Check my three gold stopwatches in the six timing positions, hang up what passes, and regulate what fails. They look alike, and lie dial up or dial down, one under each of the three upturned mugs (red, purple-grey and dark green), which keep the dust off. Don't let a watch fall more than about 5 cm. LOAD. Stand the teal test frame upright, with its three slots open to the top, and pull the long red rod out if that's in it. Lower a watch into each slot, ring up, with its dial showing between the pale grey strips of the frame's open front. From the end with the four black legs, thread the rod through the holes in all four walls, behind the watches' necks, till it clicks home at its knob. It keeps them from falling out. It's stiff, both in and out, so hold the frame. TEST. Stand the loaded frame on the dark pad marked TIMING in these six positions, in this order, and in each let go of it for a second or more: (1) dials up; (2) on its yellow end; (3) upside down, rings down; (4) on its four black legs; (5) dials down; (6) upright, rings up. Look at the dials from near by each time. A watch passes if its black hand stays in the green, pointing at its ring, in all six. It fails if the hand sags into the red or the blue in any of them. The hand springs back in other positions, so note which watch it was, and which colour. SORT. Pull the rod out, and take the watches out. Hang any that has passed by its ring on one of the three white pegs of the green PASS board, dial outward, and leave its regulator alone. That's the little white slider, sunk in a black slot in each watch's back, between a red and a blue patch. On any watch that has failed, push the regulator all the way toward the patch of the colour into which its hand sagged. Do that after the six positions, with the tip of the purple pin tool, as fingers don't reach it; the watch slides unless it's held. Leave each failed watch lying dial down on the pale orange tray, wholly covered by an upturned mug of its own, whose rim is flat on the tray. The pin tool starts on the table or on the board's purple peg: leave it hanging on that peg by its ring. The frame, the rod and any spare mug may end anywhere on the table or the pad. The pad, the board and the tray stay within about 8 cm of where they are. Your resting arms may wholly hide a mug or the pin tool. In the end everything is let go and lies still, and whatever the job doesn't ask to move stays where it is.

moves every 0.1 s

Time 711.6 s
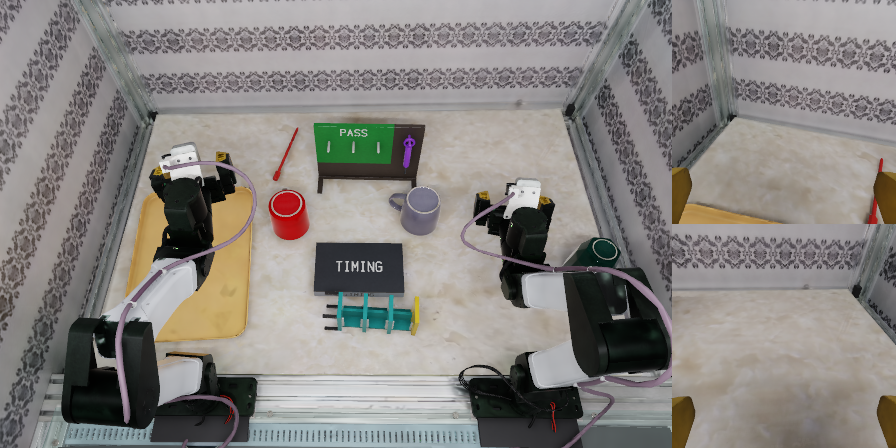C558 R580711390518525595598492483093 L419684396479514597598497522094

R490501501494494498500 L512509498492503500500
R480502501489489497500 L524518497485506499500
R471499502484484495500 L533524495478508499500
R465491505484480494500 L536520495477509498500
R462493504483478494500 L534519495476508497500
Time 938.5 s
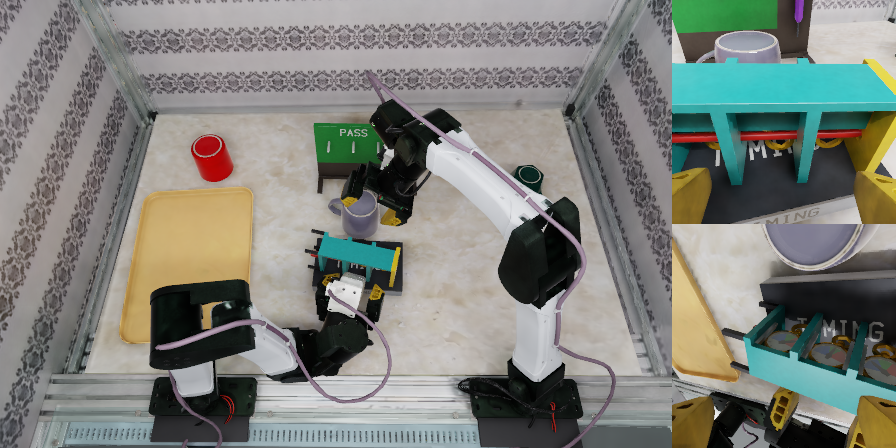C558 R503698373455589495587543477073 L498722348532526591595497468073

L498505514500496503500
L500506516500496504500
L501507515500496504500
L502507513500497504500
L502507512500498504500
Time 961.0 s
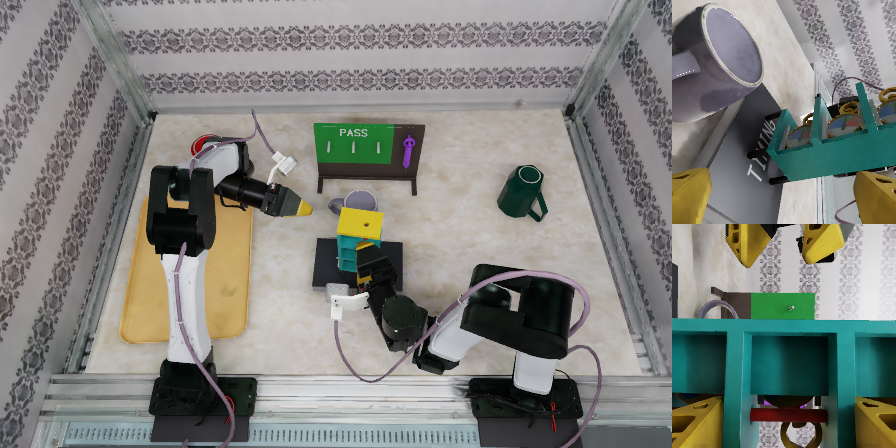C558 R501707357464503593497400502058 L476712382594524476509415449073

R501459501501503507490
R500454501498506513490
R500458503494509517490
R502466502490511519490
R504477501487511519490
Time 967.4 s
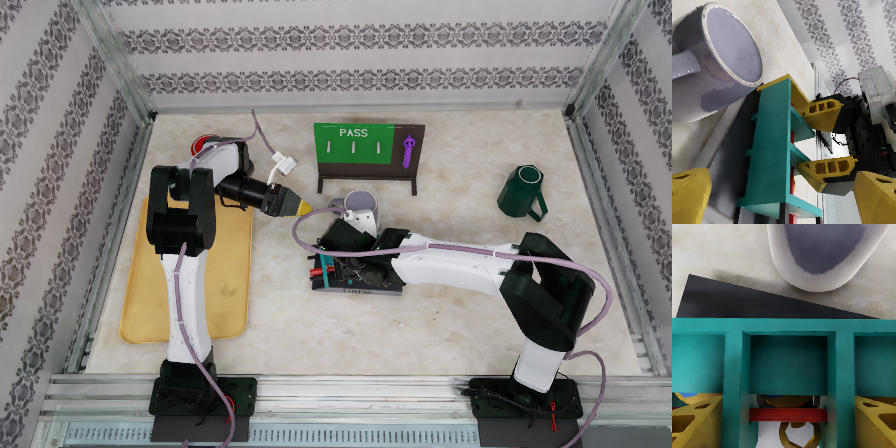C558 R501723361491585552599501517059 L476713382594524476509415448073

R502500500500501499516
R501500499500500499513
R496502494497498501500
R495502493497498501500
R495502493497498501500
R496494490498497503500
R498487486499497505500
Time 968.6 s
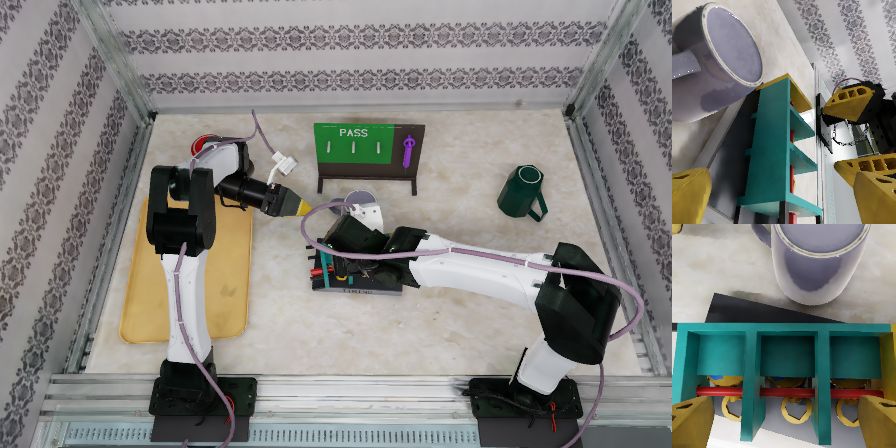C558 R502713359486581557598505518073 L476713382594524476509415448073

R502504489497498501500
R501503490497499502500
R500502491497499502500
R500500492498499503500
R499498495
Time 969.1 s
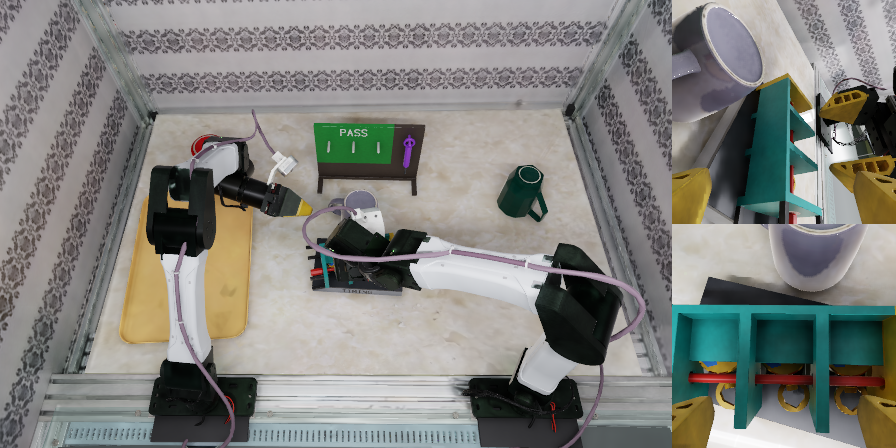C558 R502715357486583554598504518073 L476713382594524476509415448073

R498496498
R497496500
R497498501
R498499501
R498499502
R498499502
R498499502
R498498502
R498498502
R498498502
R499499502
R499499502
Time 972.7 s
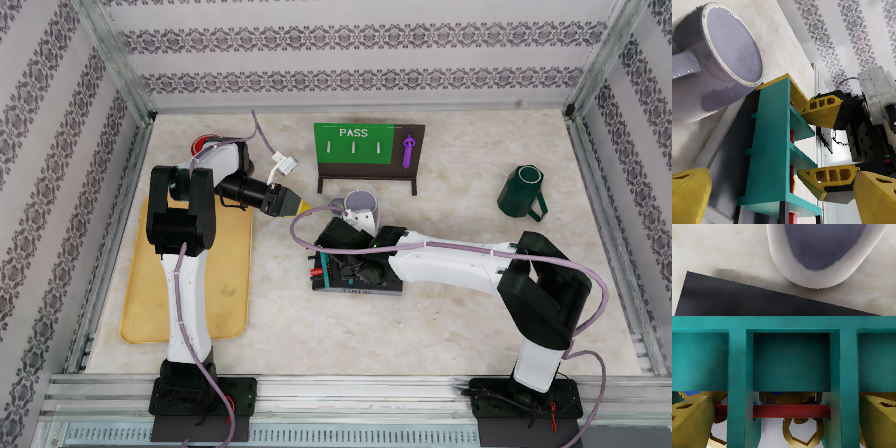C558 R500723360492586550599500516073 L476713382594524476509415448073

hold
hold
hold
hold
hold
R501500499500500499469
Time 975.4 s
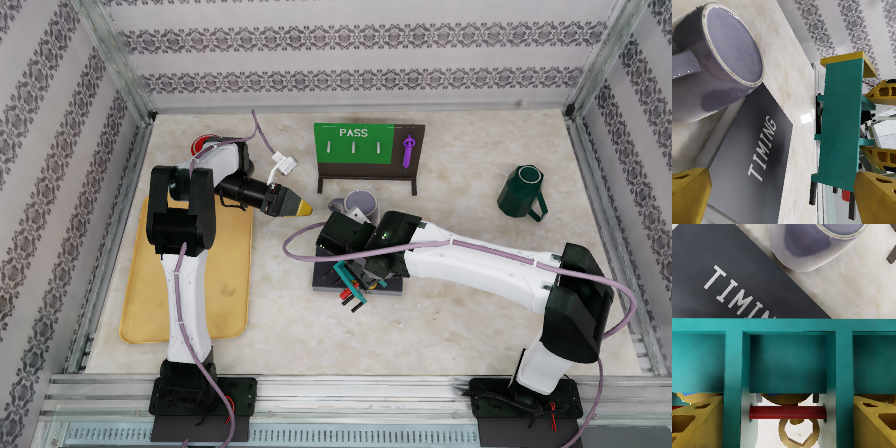C558 R509704352505587549575465556058 L476713382594524476509415448073

R505483500505479480490
R503488501505479479490
R502491502505479478490
R501492502505479478490
R501490503505479478490
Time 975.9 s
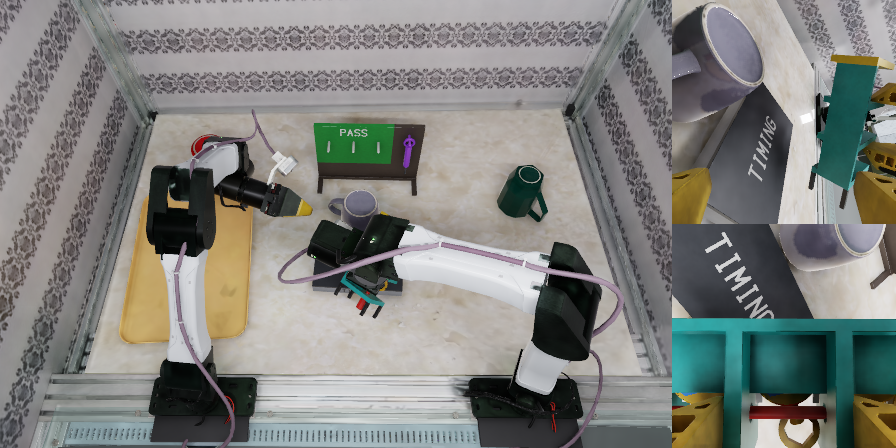C558 R509703351512585552547449572058 L476713382594524476509415448073

R501489503505479478490
R501488504505479478490
R502489503505479478490
R502489503505479477490
R502489503505479477490
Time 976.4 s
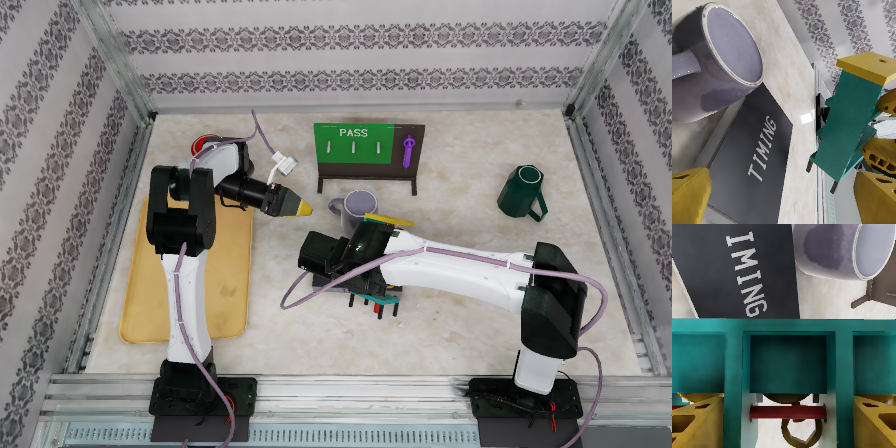C558 R509703350519581556514441580058 L476713382594524476509415448073

R502489503506479477490
R502489503506479477490
R503489503506479477490
R503490503505479476490
R504491503505479475490
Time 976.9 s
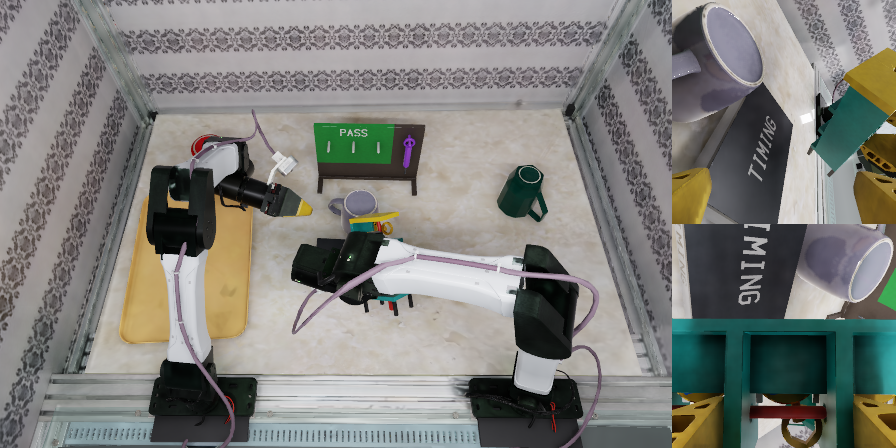C558 R508703350521575563481440578058 L476713382594524476509415448073

R505492503505479474490
R505493502505479474490
R506494502505479473490
R506495502506479473490
R505496502506478473490
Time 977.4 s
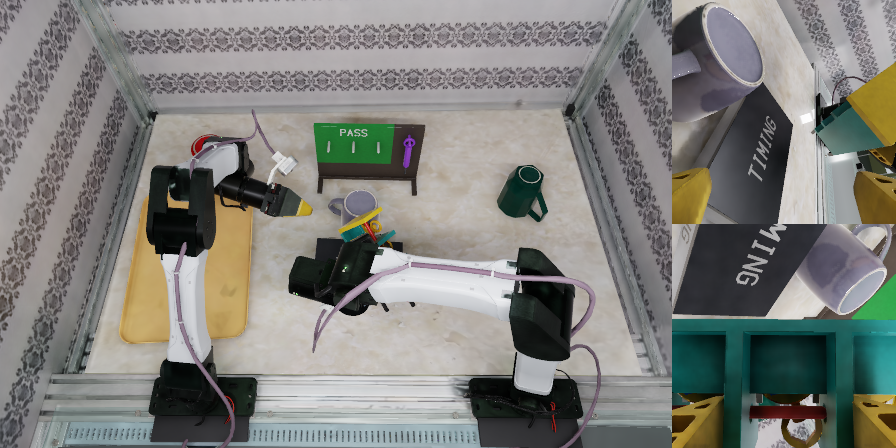C558 R508702350523569569447449568058 L476713382594524476509415448073

R502498504506478474490
R499498505506478475490
R495499508507478477490
R492501509507478477490
R488506511507478477490
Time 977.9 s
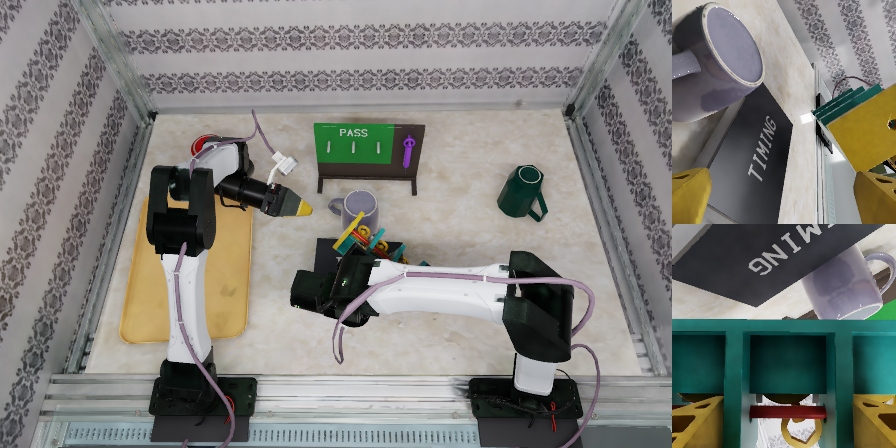C558 R508705350522563575420468551058 L476713382594524476509415448073

R485509513507478478490
R481516516507478477490
R478520518508478478490
R482512515508484484490
R485511514508488487490
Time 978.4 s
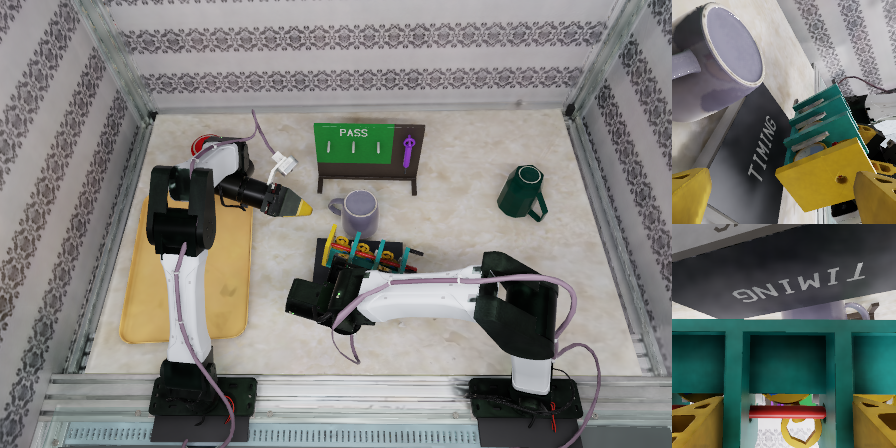C558 R502715354517558580405489528058 L476713382594524476509415448073

R488508514508491490490
R490510513507492490490
R494508510507494492490
R497505509507498494490
R500503508507500496490
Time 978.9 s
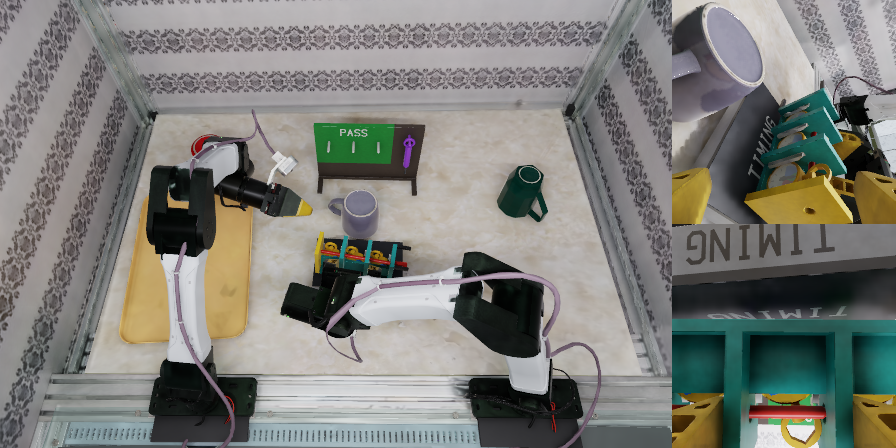C558 R498721355514556581402498519058 L476713382594524476509415448073

R502503508507502497490
R502502507506502498490
R502499507507502499490
R502500507506502500490
R501503506505503500490
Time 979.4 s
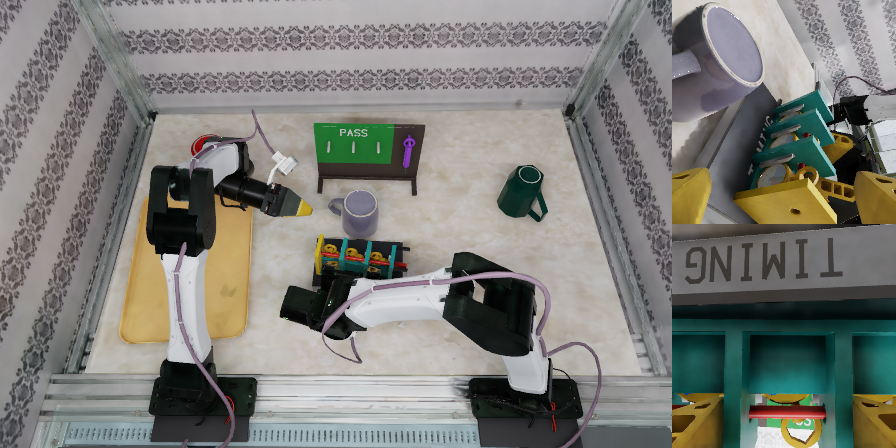C558 R498723356516555582402501519058 L476713382594524476509415448073

R501504506505503500490
R501504505504503500490
R500503504503502501490
R500502504502502501490
R500502503502502501490
R500503503502502501490
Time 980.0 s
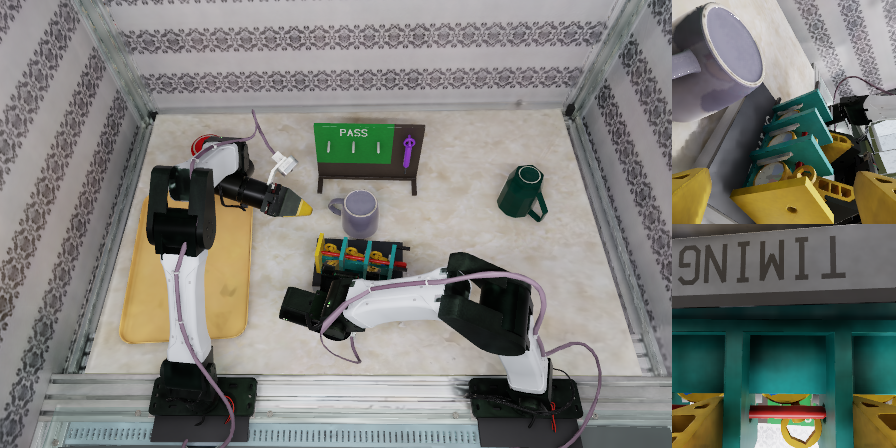C558 R498723356517552583402501520058 L476713382594524476509415448073

R500502503502502501490
R500502503
R500502502
R500502501
R501502501
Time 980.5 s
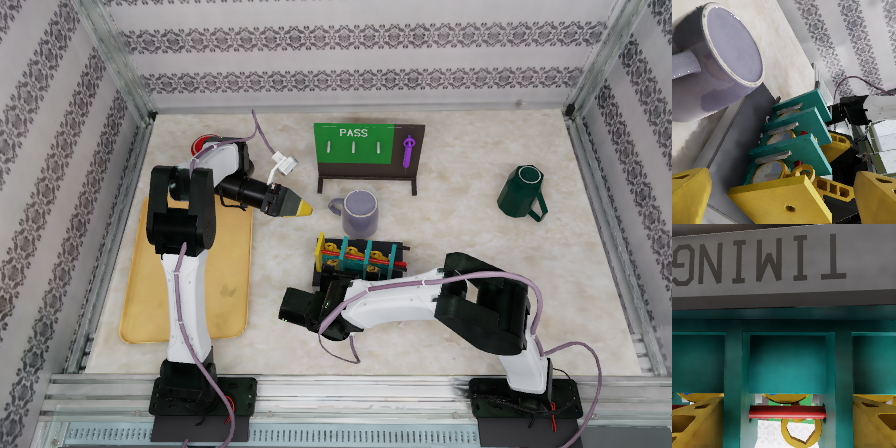C558 R498723357518551584402501521058 L476713382594524476509415448073

R501502501
R501502501
R501502501
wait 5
R500501500500500501516
R500501499500500501516
R500501499499500500513
R500499496499498498500
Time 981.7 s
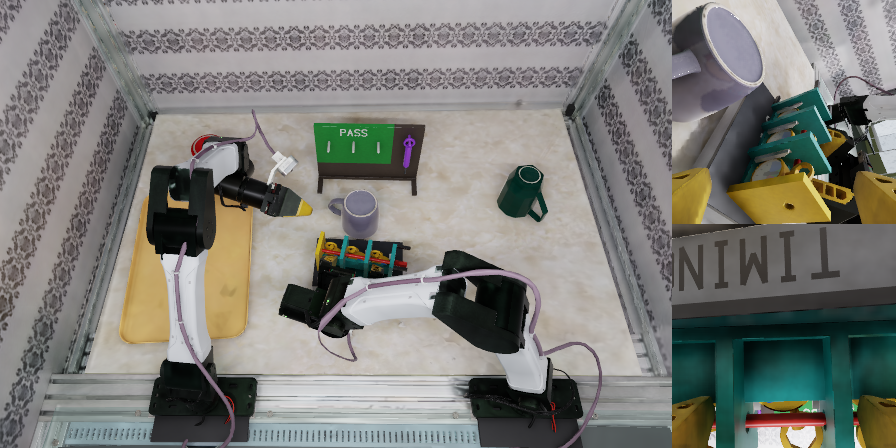C558 R498724358519551584403497523072 L476713382594524476509415448073

R500499495499497497500
R500499496499498497500
R500494490499496498500 L497500491508501501500
R498489483500494500500 L494499482516503501500
R493477476499495505500 L492498474522505502500
R487462474498496512500 L491490474530506502500
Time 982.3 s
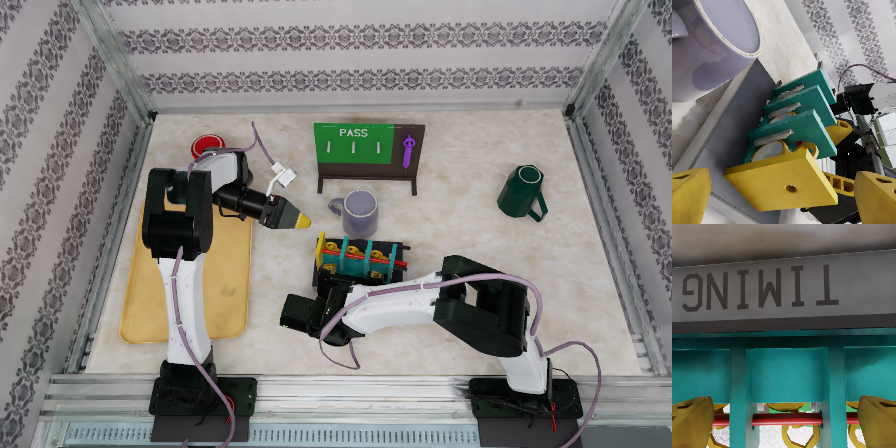C558 R498725355516552584402499520073 L475716377593526475509416446073

R489460482498499513500 L493488484528505501500
R488453488496504516500 L493491485528505501500
R487451491494507518500 L492495485529505501500
R490459492494507515500 L492497485524505501500
R493458491493508517500 L493496488527505501500
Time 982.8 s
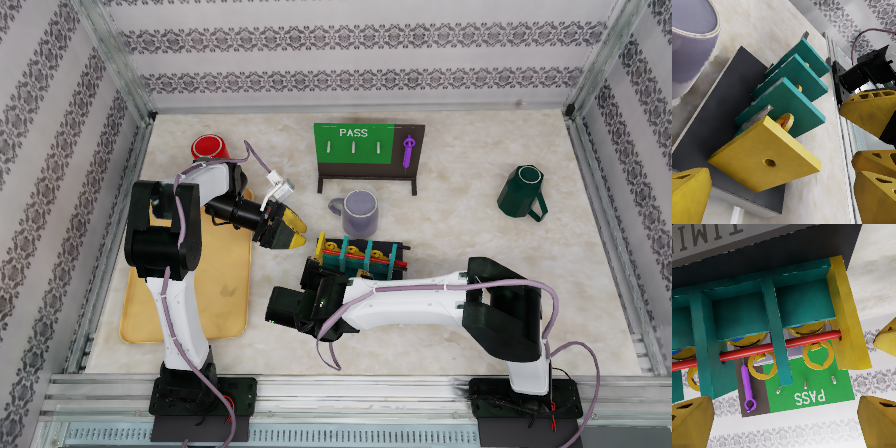C558 R490712351508558581405480524073 L473713369591534477505435424073

R495457490491510518500 L495498490530505501500
R494454491490512520500 L497502490532506501500
R495453493489513522500 L499503494534506501500
R501461495487514521500 L503505500536507501500
R504467495486515520500 L506508502536507502500
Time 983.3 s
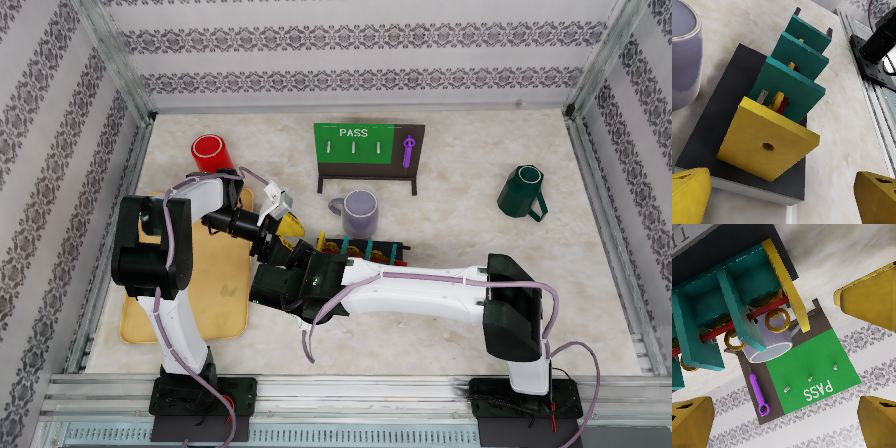C558 R485699349502569573417461539073 L472716365590541483501460408073

R506468498485516520500 L509509506536507502500
R505469498485516520500 L511509509536507502500
R505474497484516519500 L511509512536507501500
R505478497484516519500 L512509513537507501500
R505482497483516518500 L508503512530505500500
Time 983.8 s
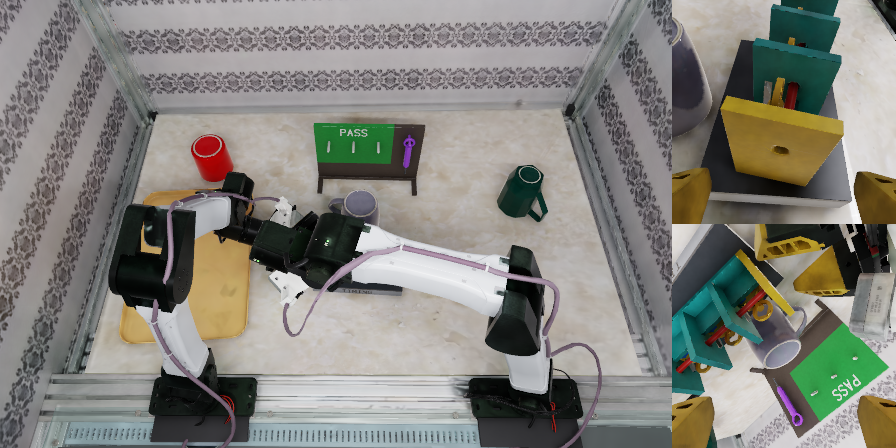C558 R484688350496579561438451561073 L476723365588547490493491401073

R504485498483516518500 L505497510522503500500
R504487499483517517500 L502492510516502500500
R503490499482517517500 L501491506513501500500
R503493499482517516500 L501491504510501499500
R503495499481517516500 L501491503510501499500
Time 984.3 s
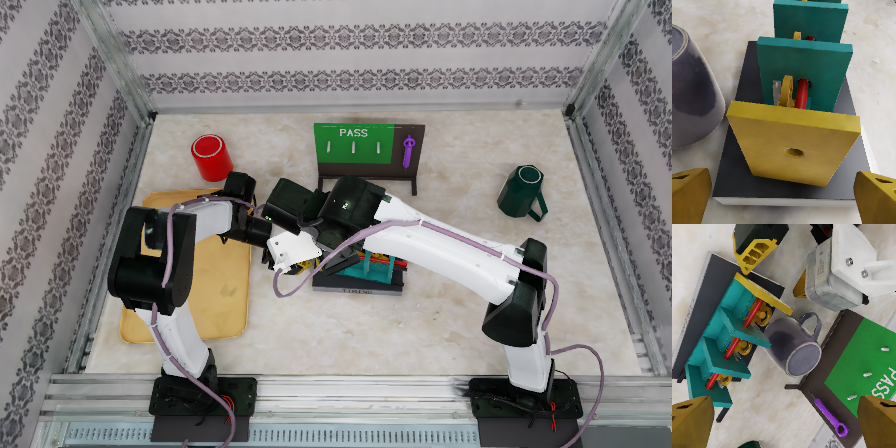C558 R486683353489588547464453580073 L476723368587548494492502400073

R503496500481517516500 L501493502507501499500
R503496500481517517500 L501497500504501500500
R503497500481517516500
R503497500480517516500
R502496500480517517500
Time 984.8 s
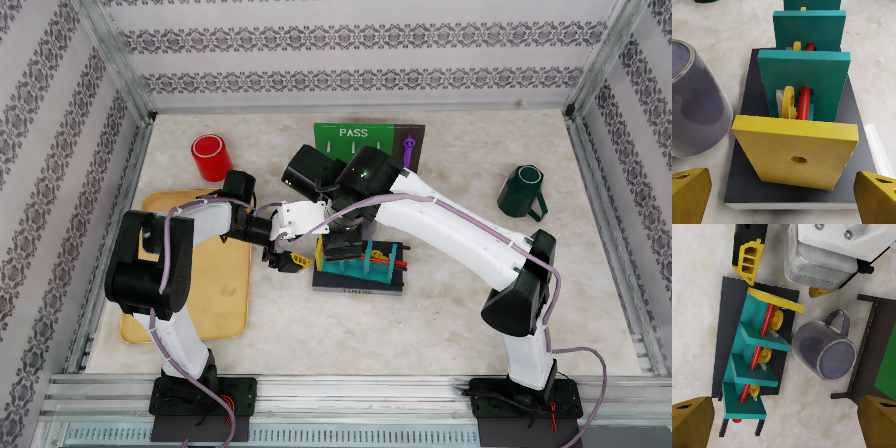C558 R489684356483593531490467594073 L477721368588548496491507401073

R503497501480517517500
R503498501480517516500
R503498501480517516500
R504500501480517516500
R504502501479517515500
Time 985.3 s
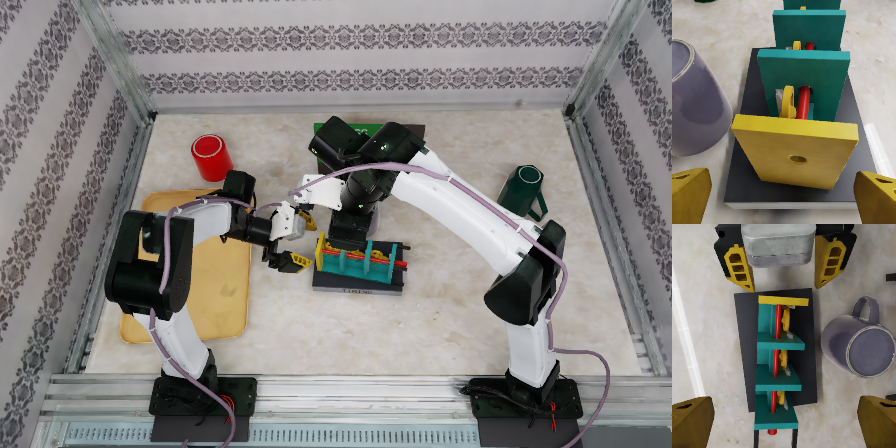C558 R494686361475596515517489598073 L477721368588548496491507401073

R504502502480517515500
R502499503481517517500
R503501504481517517500
R502500505481517517500
R502497507482517518500
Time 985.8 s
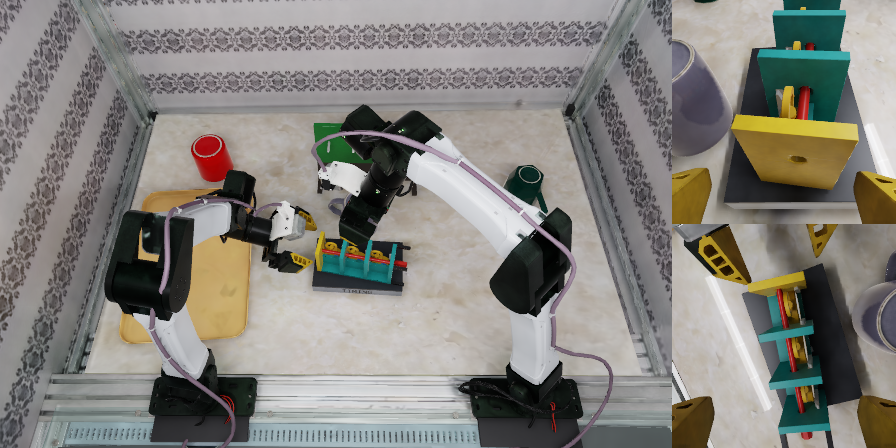C558 R500692364466594498541516590073 L477721368588548496491508401073

R501497508483516518500
R503500508482516517500
R503501509482516516500
R504506510481516515500
R505511511480515514500
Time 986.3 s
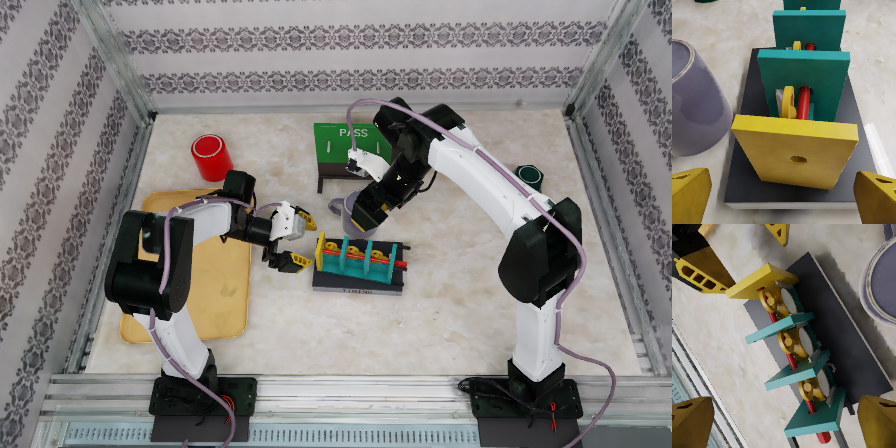C558 R506697369454588488557540572073 L477721368588548496491508401073

R505516511480514513500
R504517510481512511500
R502514508484510510500
R497505504489506509500
R496503502491505509500
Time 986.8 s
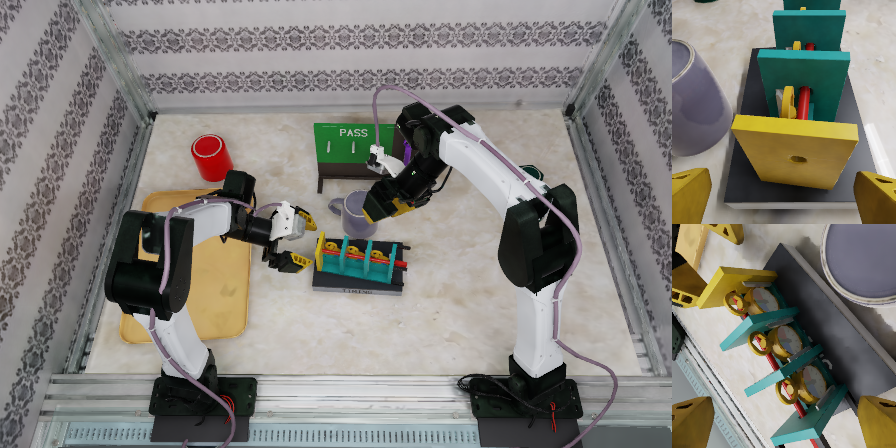C558 R511704374446582479564556553073 L477721368588548496491508401073

R497502502491505508500
R498504503491505508500
R499505504492505507500
R499505503492504507500
R498504502493504507500
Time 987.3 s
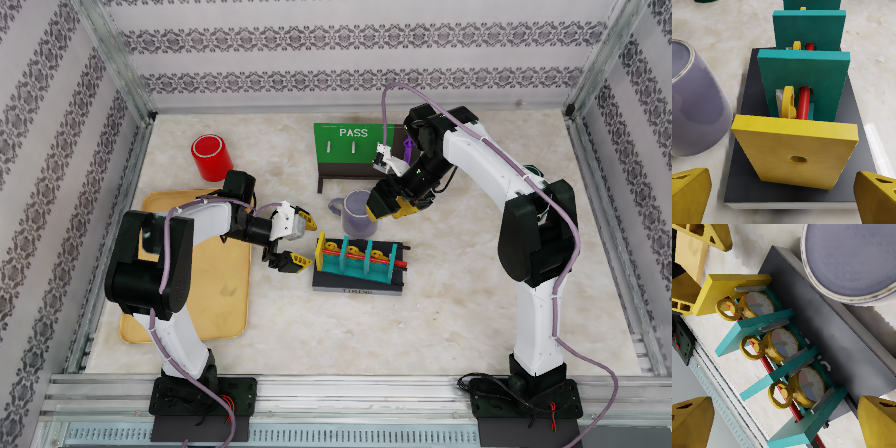C558 R513707375442578477565561546073 L477721368588548496491508401073

R498504502492504507500
R498502502493503506500
R496500501495502506500
R495497500496501506500
R494495499497501506500
